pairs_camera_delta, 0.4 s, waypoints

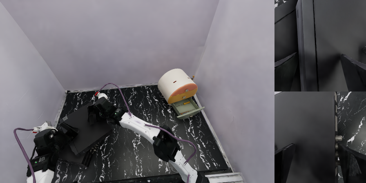R -253 157 790, -70 4 71, 70 -14 70, 83. L -373 242 727, -17 -23 96, 69 -72 -5, 85. Camera 873, -3 -65 -76

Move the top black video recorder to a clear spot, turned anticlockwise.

R: position x=+4 y=+7 z=+0 rotation rx=-1.0 ry=-1.4 rz=-0.9 grip=-1 | L: position x=-16 y=+4 z=+3 rotation rx=+0.1 ry=-2.5 rz=-0.5 grip=-1
